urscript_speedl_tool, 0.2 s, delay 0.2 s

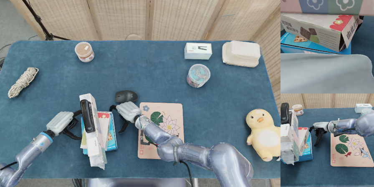R -114 816 178, -78 51 -38, -42 3 91, 97, tips -34 69 136, -41 151 145, -43 71 94, -50 77 71, -59 81 52. L -260 808 153, 70 70 -8, 9 2 100, 97, tips -12 68 141, -5 152 151, 13 75 101, 26 80 83, 41 83 71. Camera 836, 0 93 36, 100 1 0

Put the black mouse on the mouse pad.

speedl(in_tool([0.008, -0.012, -0.065, -0.01, -0.12, 0.04]), a=5) # right
rq_move(0) # right
set_thumb([0.000, 0.000, 0.000]) # right
set_index([0.000, 0.000, 0.000]) # right
set_middle([0.000, 0.000, 0.000]) # right
set_ring([0.000, 0.000, 0.000]) # right
set_little([0.000, 0.000, 0.000]) # right
speedl(in_tool([0.004, -0.013, -0.074, -0.03, 0.12, -0.02]), a=5) # left
rq_move(2) # left
set_thumb([0.000, 0.000, 0.000]) # left
set_index([0.000, 0.000, 0.000]) # left
set_middle([0.000, 0.000, 0.000]) # left
set_ring([0.000, 0.000, 0.000]) # left
set_little([0.000, 0.000, 0.000]) # left
